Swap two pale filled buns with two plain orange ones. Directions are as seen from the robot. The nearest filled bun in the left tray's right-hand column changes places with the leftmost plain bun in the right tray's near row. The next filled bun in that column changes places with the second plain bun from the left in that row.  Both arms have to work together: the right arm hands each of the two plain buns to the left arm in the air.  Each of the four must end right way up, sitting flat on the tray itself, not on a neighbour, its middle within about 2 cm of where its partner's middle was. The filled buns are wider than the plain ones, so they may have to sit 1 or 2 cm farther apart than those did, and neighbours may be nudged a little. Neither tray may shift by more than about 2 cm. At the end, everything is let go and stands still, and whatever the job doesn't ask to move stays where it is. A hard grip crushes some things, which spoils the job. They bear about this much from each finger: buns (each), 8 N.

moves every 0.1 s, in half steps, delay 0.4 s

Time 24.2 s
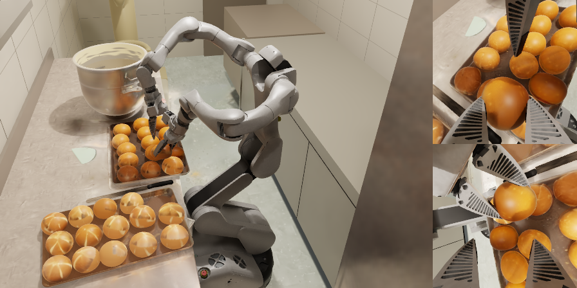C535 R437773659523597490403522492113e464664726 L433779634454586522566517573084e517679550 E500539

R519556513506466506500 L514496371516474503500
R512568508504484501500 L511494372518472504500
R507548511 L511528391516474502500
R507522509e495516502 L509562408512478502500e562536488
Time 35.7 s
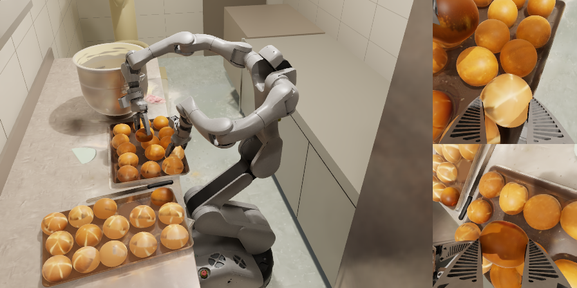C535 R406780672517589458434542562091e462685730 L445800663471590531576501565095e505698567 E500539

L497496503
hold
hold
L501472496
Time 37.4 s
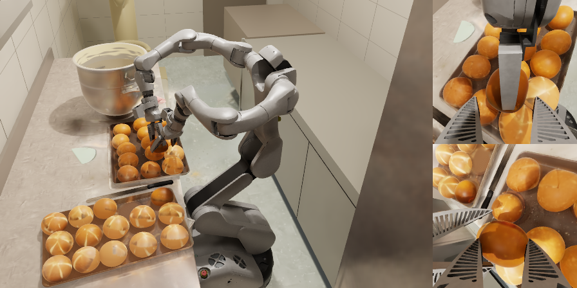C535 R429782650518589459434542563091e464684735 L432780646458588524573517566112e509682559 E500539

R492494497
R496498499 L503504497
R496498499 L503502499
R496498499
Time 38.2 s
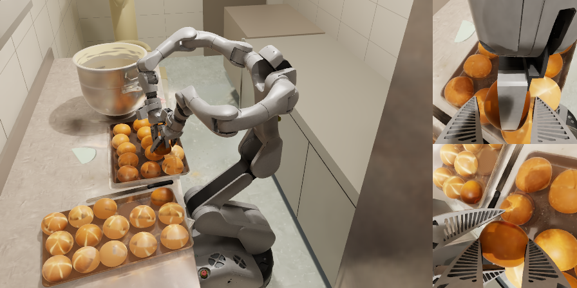C535 R432781645517589458434542562091e464682735 L431780645457587523573518566112e510679559 E500539

hold
L502500501500500500472
L504500499500500500472
L503500499500500500488
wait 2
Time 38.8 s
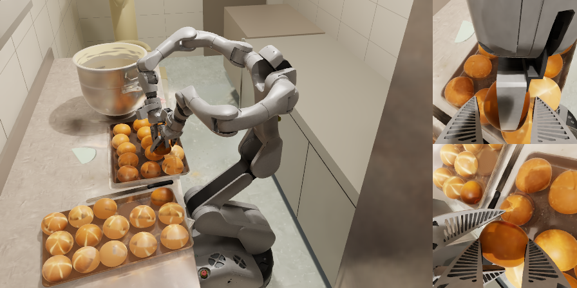C535 R432781645517589458434542562091e464682735 L431780645457587524573518566104e510679559 E500539

hold
hold
hold
L500500500500500500495
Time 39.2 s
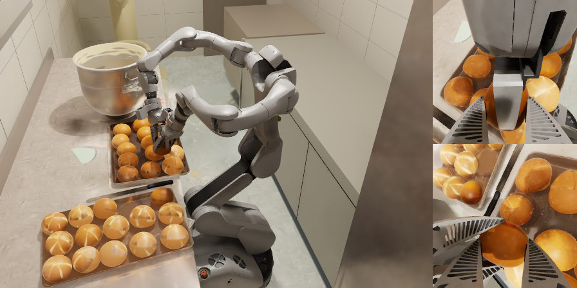C535 R432781645517589458434542562091e464682735 L432780645458587524573517566083e510678559 E500539

L500500500500500500495
Le499488504
Le499488504
L497496501
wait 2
R499500502500500500516
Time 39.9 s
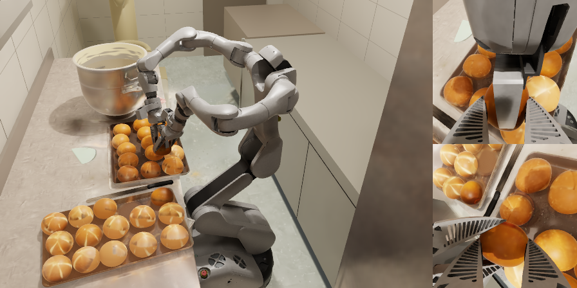C535 R432781645517589458434542562090e464682735 L432780645458587524573517566081e510678559 E500539

R499498502500500500516
R497482508500500500510
R495468515
R486438533
R481412546
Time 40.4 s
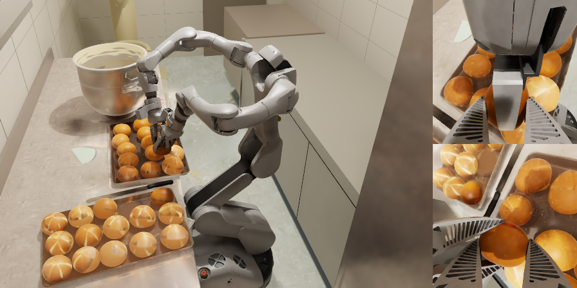C535 R432781645517589458434542562099e464681735 L432780645458587524573518566080e510677559 E500539

R480428574502494505507 L490500469
R484458600507488511507e527470544 L479498440503498499500e525488471
R494484614511486512514e536478555 L464496403504496501500
R492490612512486515511 L454490384506494502500
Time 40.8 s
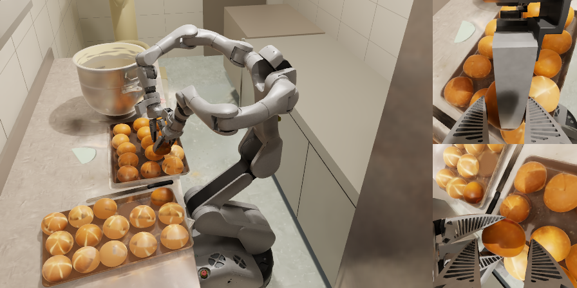C535 R431773650517589459434542562104e466678737 L432780645458587524573518566080e510677559 E500539

R497496592509488512506 L454492373506492502500
R501500577506490508500 L452492371506492502500
R502498541503496503500 L454490373508492501500
R503496510e509478505 L454488373510490501500e537512467
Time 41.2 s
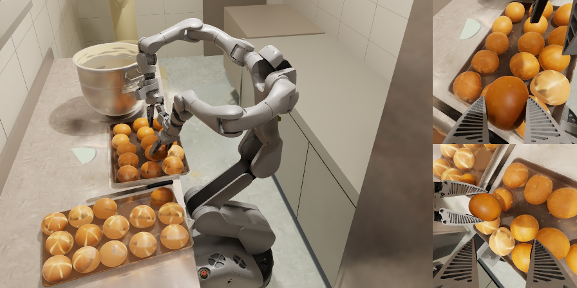C535 R427766671513593466426532559116e470674745 L428779633458587526573515566080e515675553 E500539

Re507470498 L454490373512488502500e534518470
R492488493 L459500375513488500500
R494490494 L457498375512488502500
L455494376514488503500
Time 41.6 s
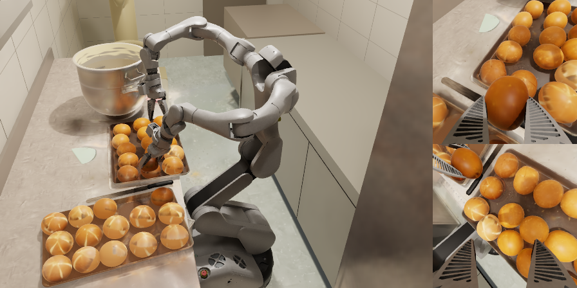C535 R427767684511595471422526556118e475673752 L418778609457585529570512570080e523675545 E500539

Re505476498 L461526389513488500500
Re506470496 L466556399510490501500
R491490495 L485582446506494500500e480562510
R496498499 L498596482e484564509
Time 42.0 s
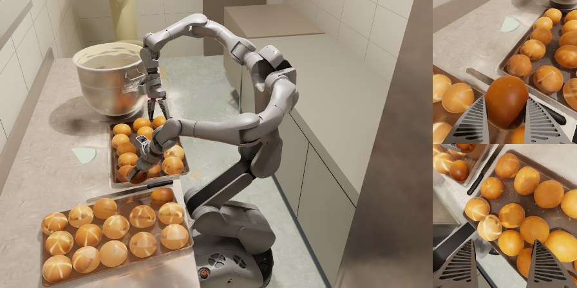C535 R426765683510595470421526556118e476670751 L409776585454582534565505576080e527678542 E500539

L507596505
Re506472496 L506580500
Re506470496 L503554499
R492490497 L501540496
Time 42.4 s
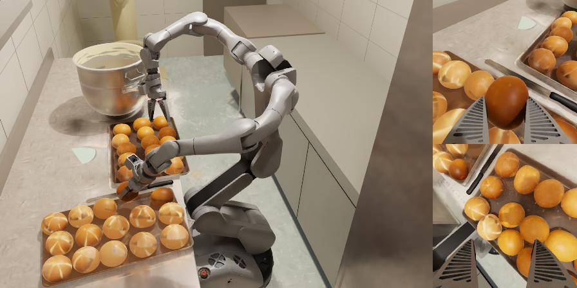C535 R426766684510595471421526556118e476667751 L403786568450579536560502580080e524685543 E500539

L499522496498500499515
R503504503 L501510496498500499515
R503504503 L501504498500500500508
Re503482497 L501504496
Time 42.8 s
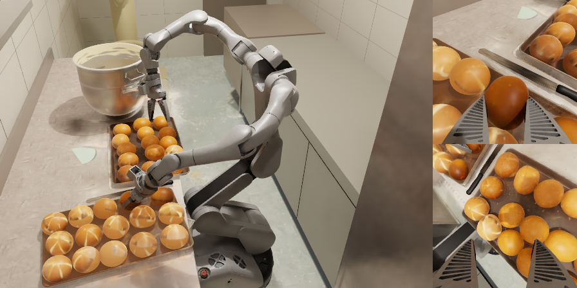C535 R426766683510595471421526556118e477664750 L404799569451579537561500579080e521693545 E500539

Re503484497 L501504496
R496496499 L501504498
hold
hold
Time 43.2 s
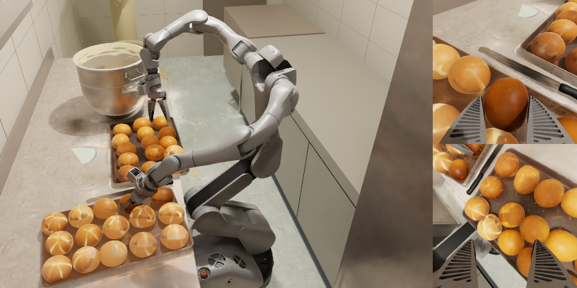C535 R426766684510595471421526556118e477664750 L404800569451579537561500579093e521694546 E500539

hold
hold
hold
hold
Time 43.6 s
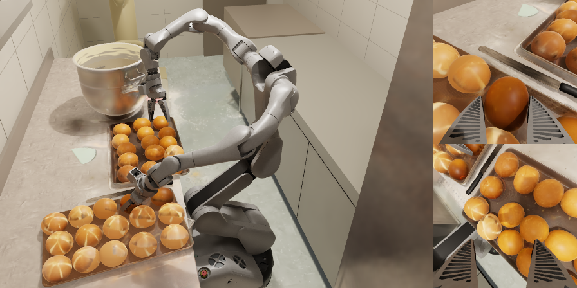C535 R426766684510595471421526556118e477662750 L404801569451579537561500580093e521694546 E500539

hold
L506474494
L514450490
L523420478
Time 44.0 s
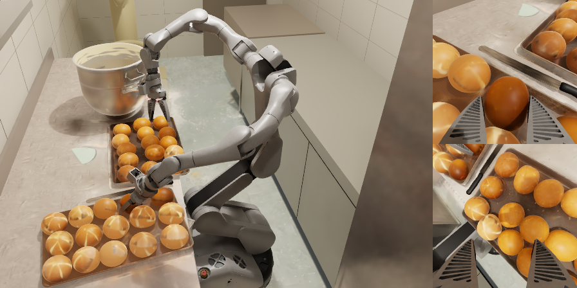C535 R426766684510595471421526556118e477662750 L404801569451579537561500580093e521693546 E500539

L529400472
L546404459499498502511
L562418450499498502511
L574430441500498500516
L577436438500498500512
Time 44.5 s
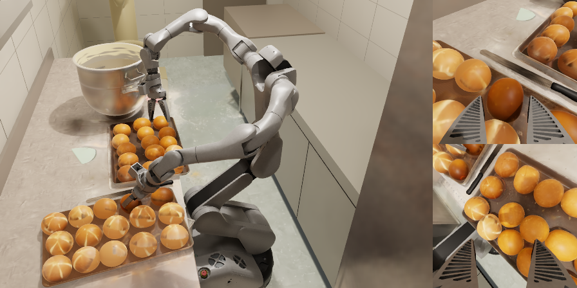C535 R426766684510595471421526556118e477662750 L407793567452579537561500579093e525689542 E500539

L566450445500498500512e574490475
L552462455500498500508e559496483
L533490478
L514500490
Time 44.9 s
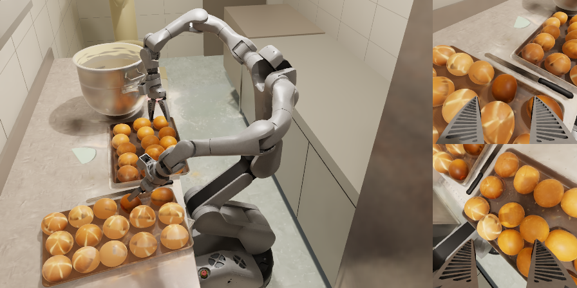C535 R426766684510595471421526556118e477662750 L420775558451579537561501579110e541680534 E500539

L504500499
hold
hold
hold
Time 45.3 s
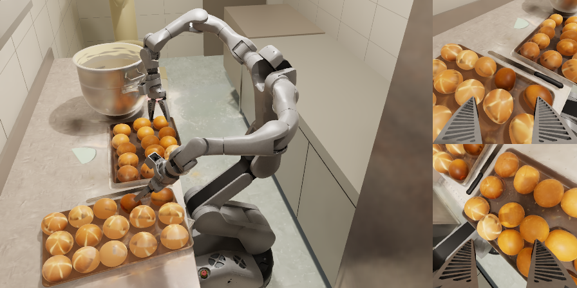C535 R426766684510595471421526556118e477662750 L428768551451579537561501579118e551678530 E500539

hold
hold
hold
hold
hold
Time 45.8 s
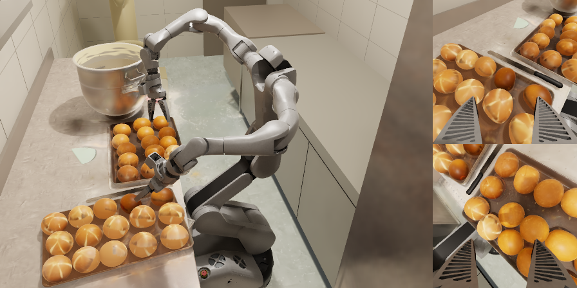C535 R426766684510595471421526556118e477662750 L428768551451579537561501579118e551678530 E500539

hold
hold
hold
hold
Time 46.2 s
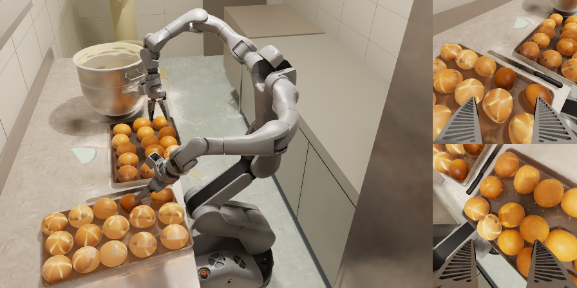C535 R426766684510595471421526556118e477662750 L429768551451579537561501579118e551678530 E500539

hold
hold
hold
hold
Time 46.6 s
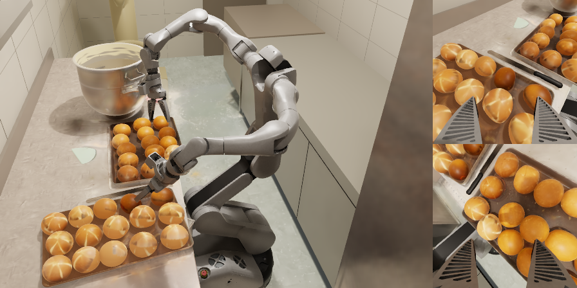C535 R426766684510595471421526556118e477662750 L429768551451579537561501579118e551678530 E500539

done
